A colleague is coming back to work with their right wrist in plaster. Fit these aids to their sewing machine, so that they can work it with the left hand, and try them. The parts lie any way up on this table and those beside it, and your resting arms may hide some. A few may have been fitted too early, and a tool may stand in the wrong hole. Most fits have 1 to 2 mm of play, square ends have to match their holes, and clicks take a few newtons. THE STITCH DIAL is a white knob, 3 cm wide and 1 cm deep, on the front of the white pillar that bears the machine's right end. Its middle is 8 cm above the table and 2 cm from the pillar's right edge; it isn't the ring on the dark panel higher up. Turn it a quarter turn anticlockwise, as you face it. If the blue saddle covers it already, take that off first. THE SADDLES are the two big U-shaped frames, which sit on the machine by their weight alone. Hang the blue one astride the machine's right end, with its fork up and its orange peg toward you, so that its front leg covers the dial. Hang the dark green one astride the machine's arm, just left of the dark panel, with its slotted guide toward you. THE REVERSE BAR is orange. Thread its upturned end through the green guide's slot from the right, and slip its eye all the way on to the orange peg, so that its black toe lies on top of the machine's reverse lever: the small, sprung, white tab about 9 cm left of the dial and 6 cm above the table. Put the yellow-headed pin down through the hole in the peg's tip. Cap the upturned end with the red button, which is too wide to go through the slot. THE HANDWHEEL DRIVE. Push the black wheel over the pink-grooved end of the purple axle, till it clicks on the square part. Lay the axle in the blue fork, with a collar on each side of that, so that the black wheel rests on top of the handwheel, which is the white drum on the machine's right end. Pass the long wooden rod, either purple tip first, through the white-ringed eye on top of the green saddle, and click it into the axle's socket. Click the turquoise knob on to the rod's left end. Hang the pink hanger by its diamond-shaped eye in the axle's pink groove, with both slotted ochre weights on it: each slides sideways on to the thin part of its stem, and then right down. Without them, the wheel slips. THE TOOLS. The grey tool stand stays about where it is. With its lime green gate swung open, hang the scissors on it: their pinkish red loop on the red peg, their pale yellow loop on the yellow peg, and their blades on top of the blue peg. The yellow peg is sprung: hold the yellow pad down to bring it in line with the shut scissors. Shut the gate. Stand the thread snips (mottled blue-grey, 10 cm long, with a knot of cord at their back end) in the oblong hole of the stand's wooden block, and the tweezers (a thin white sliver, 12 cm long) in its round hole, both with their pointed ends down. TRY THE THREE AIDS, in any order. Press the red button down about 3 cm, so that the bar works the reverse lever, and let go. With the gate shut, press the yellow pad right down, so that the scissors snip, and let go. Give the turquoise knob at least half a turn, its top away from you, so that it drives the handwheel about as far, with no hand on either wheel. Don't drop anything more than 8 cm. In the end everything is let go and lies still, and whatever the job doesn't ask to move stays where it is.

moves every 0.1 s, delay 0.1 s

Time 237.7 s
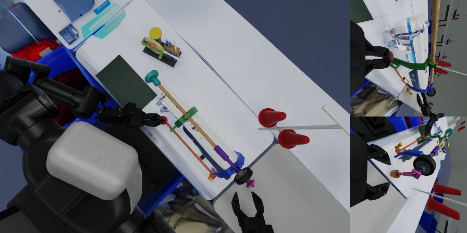C586 R575739187499568573600501501066e535625130 L487749264587549493504478403000e355689300

L499502498
L499502498
L499502499
L499502499
L499502499
L499502499
L499502500
L499502500
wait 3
L499495499
L500490499
L501485500
L504480502
L506477504
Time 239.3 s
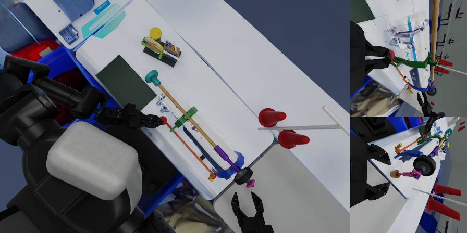C586 R575739187499569573600501501066e534625130 L486748263585552492504477403000e355688301

L506477504
L505471504
L504466504
L496467506503504494514
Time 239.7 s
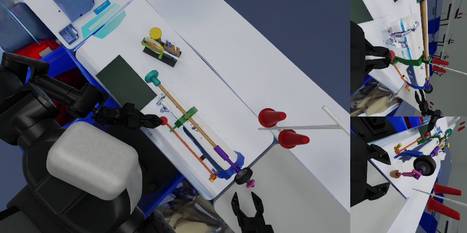C586 R575739187499569573600501501066e534625130 L486740262585552492505477403000e354685304

L487471509506508490511
L470480512509512487540
L460484512510516485540
L454493514511517486540
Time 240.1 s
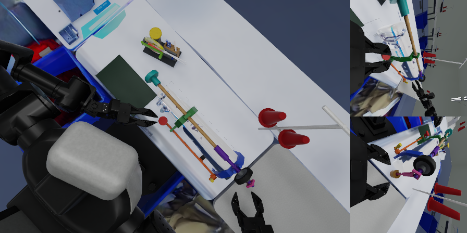C586 R575739187499569573600501501066e534625130 L479729265591538483487487402026e350669311

L456492517511517485540
L465491525511518485540
L473490532512518484535
L486487545513517482522
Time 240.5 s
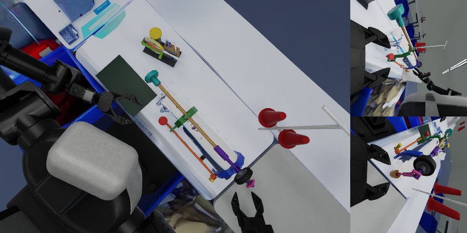C586 R575739187499569573600501501066e534625130 L462725272590521463461507408076e350654317

L495487553513516482510
L506486560512514483500
L512485561511513483500
L516483561510512483500e521560489
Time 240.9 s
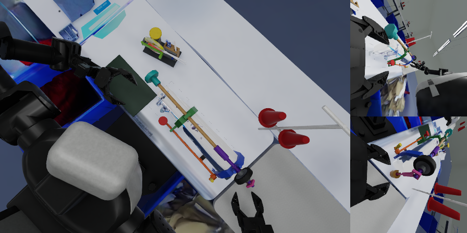C586 R575739187499569573600501501066e534625130 L458722291582509443443530424093e352664315

L518484559510511484500e535560492
L517484552509509485500
L517485545508508486500
L516488530506506490500
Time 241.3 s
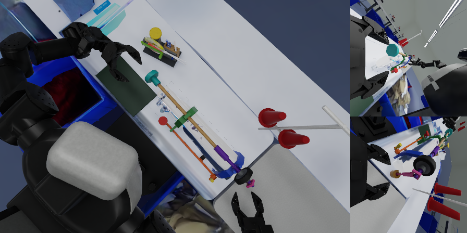C586 R575739187499569573600501501066e534625130 L462718312571502430438549438093e364684313

L517490518505504492500
L515493503503502495500
L516494493501501497500
L508496493
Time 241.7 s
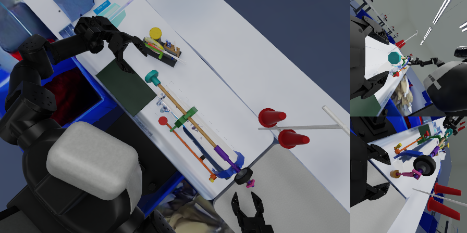C586 R575739187499569573600501501066e534625130 L468716317568500427439556444093e375690314

L504495497
L501495500
L501495500
L501496500
L501496500
L501496500
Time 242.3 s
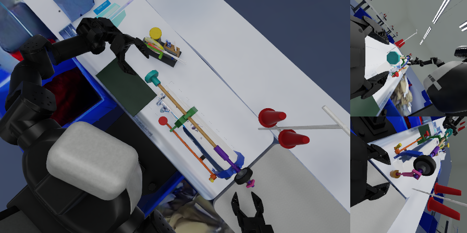C586 R575739187499569573600501501066e534625130 L469716316567500426439556444093e376691314

L501497500
hold
hold
hold
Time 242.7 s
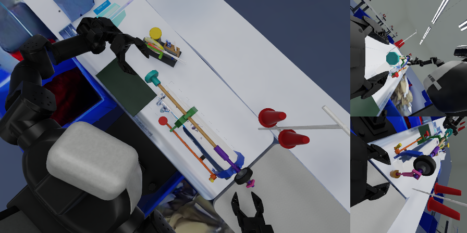C586 R575739187499569573600501501066e534625130 L469715315567500426439557445093e376690314

hold
L503501497
L507503494
L508503492499500501500
L507502493
L505503493498500501500
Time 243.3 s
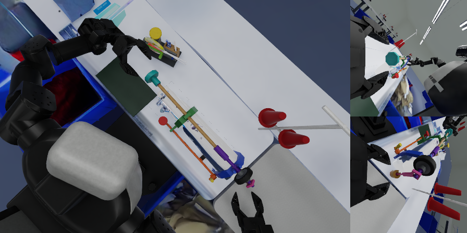C586 R575739187499569573600501501066e534625130 L472716314567500426439557444093e376691314

L505503493
L504504492
L504503493
L504503493
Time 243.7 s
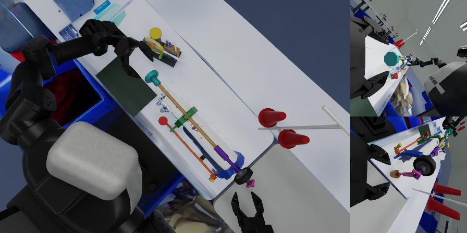C586 R575739187499569573600501501066e534625130 L474716312568499426439556444093e376691313

L502503495
L501503495
L502503495
L503503494
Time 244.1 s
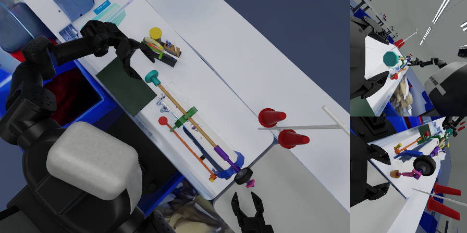C586 R575739187499569573600501501066e534625130 L475716311568499426439556444093e377692313

L503502494
L503502494
L502503495
L502503495
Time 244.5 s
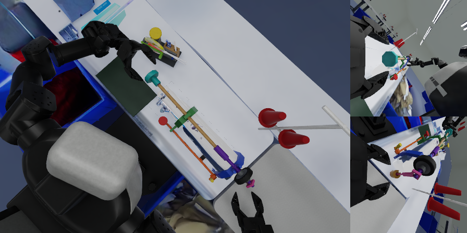C586 R575739187499569573600501501066e534625130 L476716309568499426439556444093e377692313

L502502494
L502502494
L502503494
L503503495
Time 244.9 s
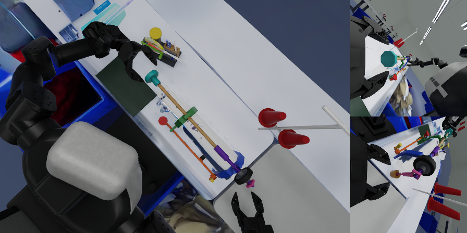C586 R575739187499569573600501501066e534625130 L477716308568499426439556444093e377692313

L502502496498501501460
L500502497498501501460
L500502498499500500460
L500502499500500500460
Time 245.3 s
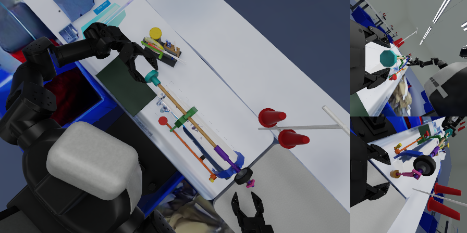C586 R575739187499569573600501501066e534625130 L478716307567499426439555444066e377692313

L500501499500500501460
L500501499499500501460
L500501499499500500460
hold
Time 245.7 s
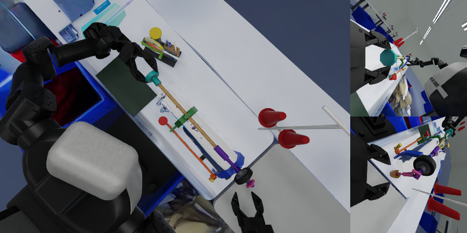C586 R575739187499569573600501501066e534625130 L478716307567499426439555443060e377692313

hold
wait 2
L500501499497500504490
L500501499493500508490
L499501500489501513490
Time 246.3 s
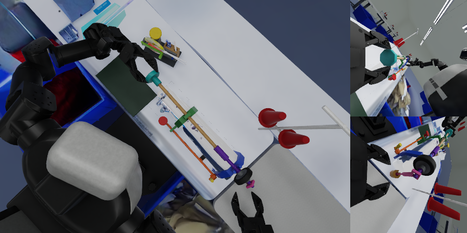C586 R575739187499569573600501501066e534625130 L478716307567498426437551441060e376691313

L499501500485501517490
L499500500484501519490
L499500499484500519490
L499500500484500519490
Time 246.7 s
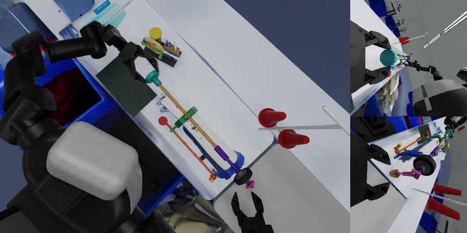C586 R575739187499569573600501501066e534625130 L478717307567498426428520434060e371686316

L499500500484501519490
L499500500484501519490
L499500500484501519490e494490503
L499500501484500519490e496492503
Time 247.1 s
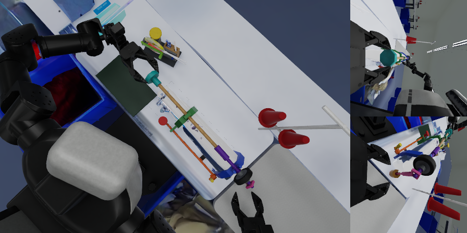C586 R575739187499569573600501501066e534625130 L478717306567498426427482434060e368679318

L500500501484500518490
L500500501484500519490
L500500501484500519490
L500501501484501519490
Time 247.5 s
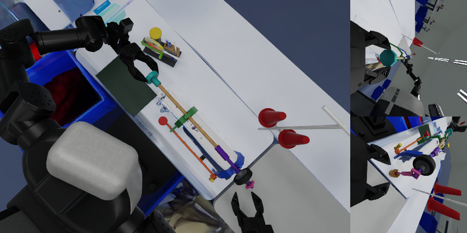C586 R575739187499569573600501501066e534625130 L478717306567498426437447444060e367676320

L500500502485501519490
L501500503485500518490
L501500502484500518490
L501501502484500519490
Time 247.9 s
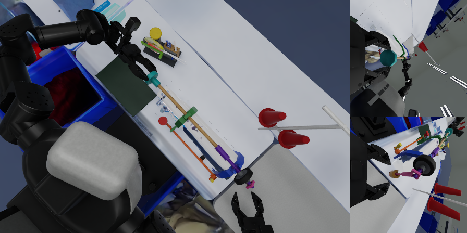C586 R575739187499569573600501501066e534625130 L478717306567498426455420461060e370675322

L501501503484500519490
L501501503484500519490e514507502
L501500502484500519490e516508502
L501499503485500517490
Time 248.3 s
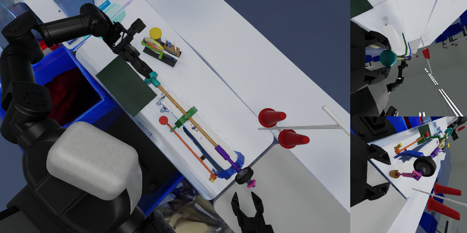C586 R575739187499569573600501501066e534625130 L478717306567499426481403485060e375676324

L501499503485500517490
L502499503487500515490
L502500503489500512490
L502499503492499509490
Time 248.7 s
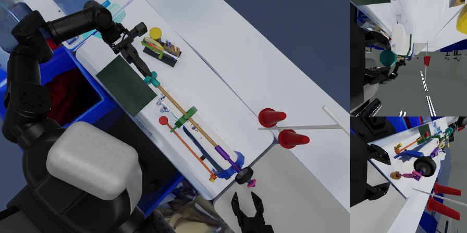C586 R575739187499569573600501501066e534625130 L477717306566499425504400506060e381678325

L502499503494499507490
L502499503497500503490
L502500503e502494504
L501499503e499493504
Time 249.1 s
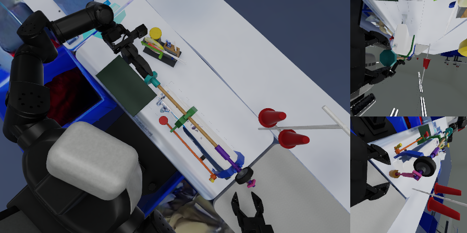C586 R575739187499569573600501501066e534625130 L478717306567498425513402514060e385678326

L501499502
L501499502
L501499503
L501499502
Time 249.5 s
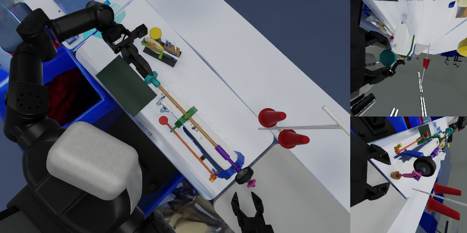C586 R575739187499569573600501501066e534625130 L478717306567498425513402513060e385677326

L501499502
hold
hold
hold
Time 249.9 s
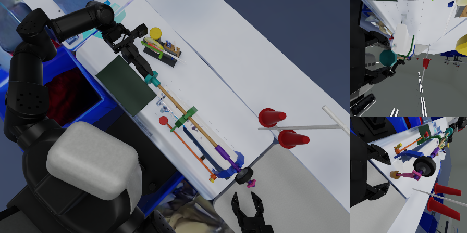C586 R575739187499569573600501501066e534625130 L478717306567498425512402513060e385677327

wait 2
L500500501500500500534
L500500501500500500534
L500500499500500500530
L499500498500500500516
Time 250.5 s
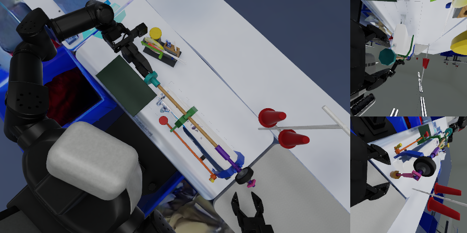C586 R575739187499569573600501501066e534625130 L478717307567499426512402513082e385677327

L499500498500500500505
hold
hold
hold
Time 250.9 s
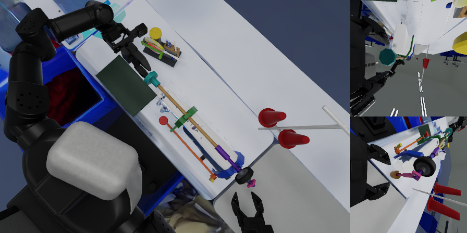C586 R575739187499569573600501501066e534625130 L478717307567499426512402513093e384676327

L500500499504500496500
L500500500508500492500
L499500500512500487500
L499500499515500483500
L498499498516500481500
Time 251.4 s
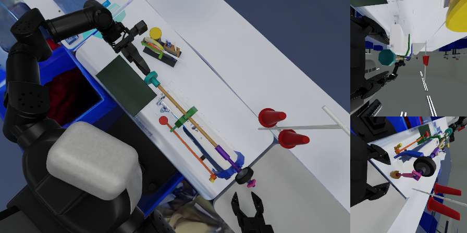C586 R575739187499569573600501501066e534625130 L478717307567499426497400498093e380676326

L498499498517500481500
L498500498517500481500
L498500498517500481500
L498501498517500482500
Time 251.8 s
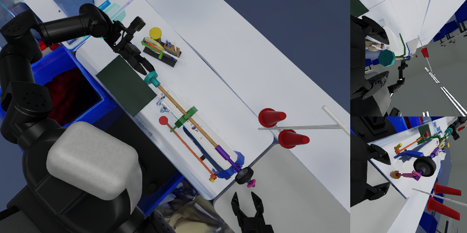C586 R575739187499569573600501501066e534625130 L479717307567499426469409473093e373675324

L498501498517500481500
L499500498517500481500
L498501498517500482500
L498500499517500481500
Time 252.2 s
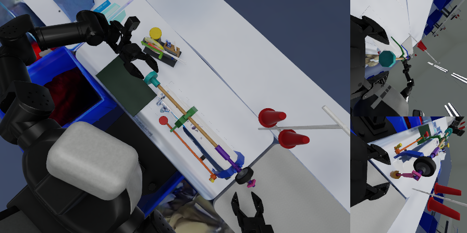C586 R575739187499569573600501501066e534625130 L479717307567499426446431452093e368675321

L499501499517500481500e494511490
L500501499516499481500e496514489
L500500500516499481500
L499501500517499481500
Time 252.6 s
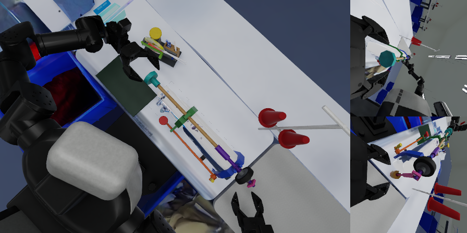C586 R575739187499569573600501501066e534625130 L478717307567499426430464438093e367679318

L500501501517499481500
L500502500516500481500
L500501501516500481500
L501501501517499481500
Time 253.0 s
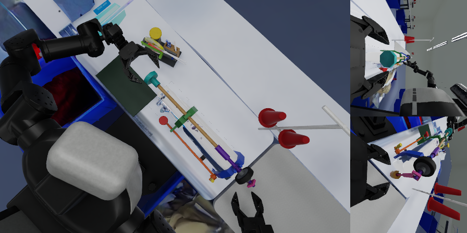C586 R575739187499569573600501501066e534625130 L478716306567499425425503433093e368685315

L501501502517499481500e511523486
L501500502516499481500e514524485
L502499503516498480500
L501500502516498481500
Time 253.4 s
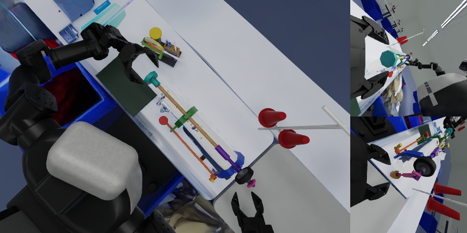C586 R575739187499569573600501501066e534625130 L478717306566499425432540439093e373693310

L502500503516499481500
L503499503514499483500
L504498503512499486500
L502499502509499490500
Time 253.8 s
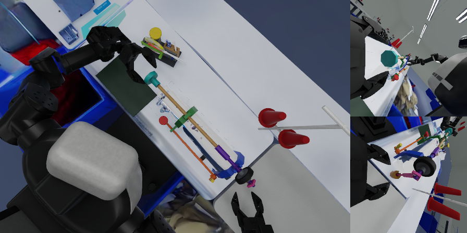C586 R575739187499569573600501501066e534625130 L477717306567499425446568451093e381699307

L502499503506499492500
L501499502503500496460
L502498502501500499460
L501499501500500500460
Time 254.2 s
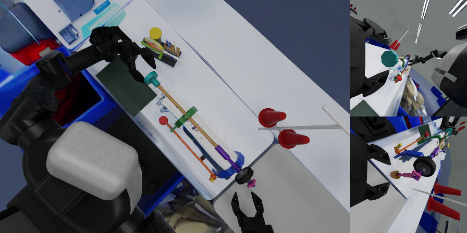C586 R575739187499569573600501501066e534625130 L478717306567499426453576456081e385701306

L501500501500500500460
L501499501500499500460
L501499500500499500460
L500499500500500500460
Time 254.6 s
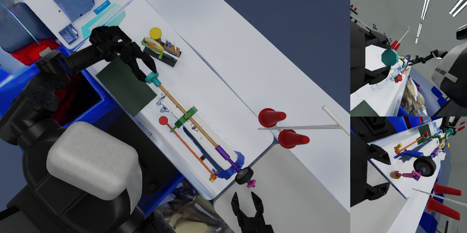C586 R575739187499569573600501501066e534625130 L478717307567499426453577456060e385701306

hold
hold
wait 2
L500500500496500504490
L500500500492500508490
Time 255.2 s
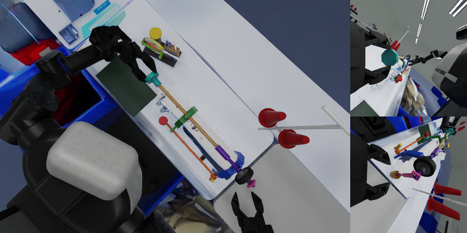C586 R575739187499569573600501501066e534625130 L478717307567499426452575455060e384700306

L499501499488501514490
L498501499485501518490
L497500498484501519490
L497501497483501519490
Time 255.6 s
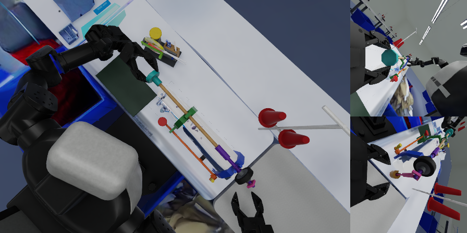C586 R575739187499569573600501501066e534625130 L479716307567499426438554443060e378697308

L498501497482501519490
L498501498482501520490
L498501498483501520490
L498501498483501520490e487487504
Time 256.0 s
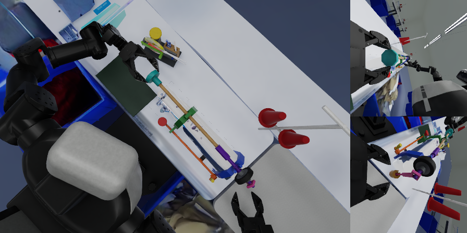C586 R575739187499569573600501501066e534625130 L478716307567498426427518434060e370690311

L498501498483501520490e490489503
L498500498483500519490
L499500498483500519490
L499501499483501520490
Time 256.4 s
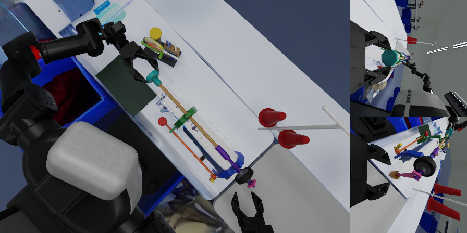C586 R575739187499569573600501501066e534625130 L478717307568498426428479434060e366685314

L499500499483501519490
L500500499483501519490
L500500499483501519490
L500499500484501519490
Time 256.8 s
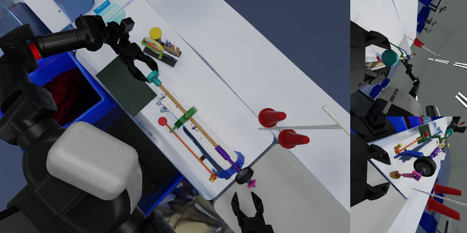C586 R575739187499569573600501501066e534625130 L478717307567498426439442446060e367680317

L500500500484501519490
L500499500484500518490e509502504
L500500500486500516490e509504502
L501499501488500513490
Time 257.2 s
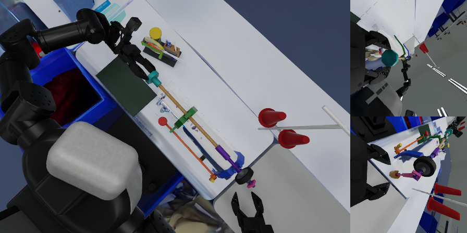C586 R575739187499569573600501501066e534625130 L478717306567499426458417464060e369679320

L502499502492500509490
L502499502494500507490
L501500501497500504490
hold
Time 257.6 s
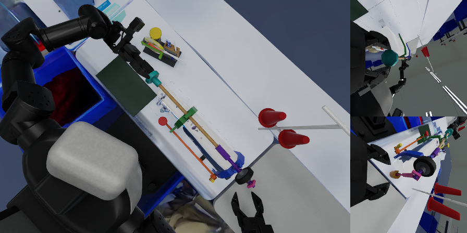C586 R575739187499569573600501501066e534625130 L478717306567499426470408474060e372680321

hold
hold
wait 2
L501500501500500500534
L501500501500500500534
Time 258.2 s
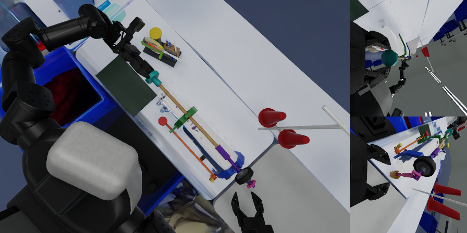C586 R575739187499569573600501501066e534625130 L478717307567499426470408474061e372680321

L500500500500500500530
L499500499500500500516
L499499499500500499505
hold
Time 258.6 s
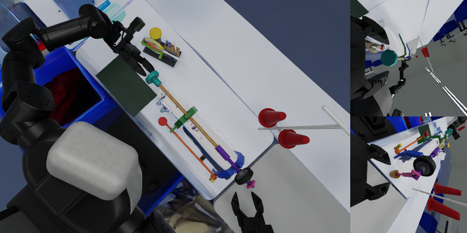C586 R575739187499569573600501501066e534625130 L478717307567499426470408474093e373680321

hold
hold
L495500506
L489500512
L485502519
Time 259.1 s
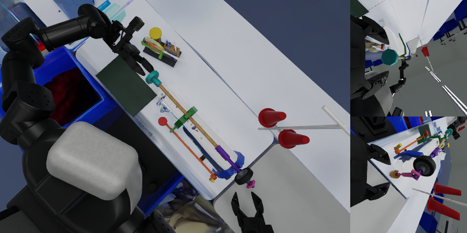C586 R575739187499569573600501501066e534625130 L477717308567498426469408474093e372679321

L483501521
L481501524
L479502525
L484502521
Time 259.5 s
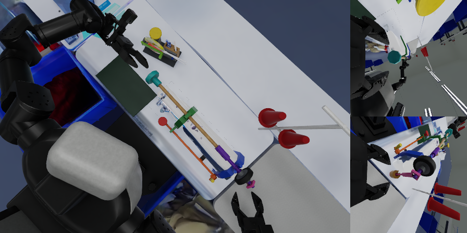C586 R575739187499569573600501501066e534625130 L469717316567498426469408475093e371677322

L488502516
L494501508
L498501503
hold
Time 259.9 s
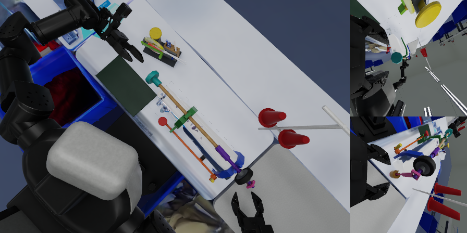C586 R575739187499569573600501501066e534625130 L465717321567499426470408474093e371675323

hold
hold
hold
hold
